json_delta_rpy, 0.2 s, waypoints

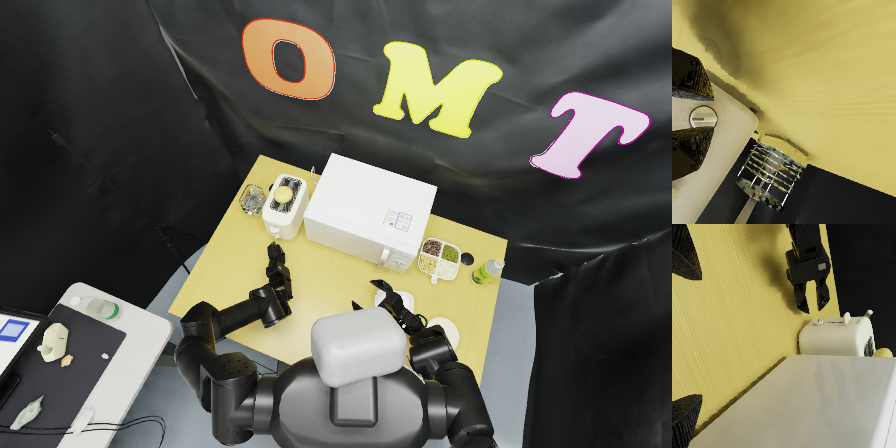R 338 -61 141, 58 64 -50, 74 -67 0, 92. L 536 273 46, 93 20 -32, 17 54 83, 22. Camera 56 43 1343, 41 -1 -91, 2 -100 2

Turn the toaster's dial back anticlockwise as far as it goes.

{"right": {"position": {"x": 0.3, "y": 0.0, "z": 0.2}}, "left": {"position": {"x": 6.7, "y": -1.3, "z": 4.7}, "rotation": {"roll": 0.3, "pitch": -1.1, "yaw": 0.3}}}
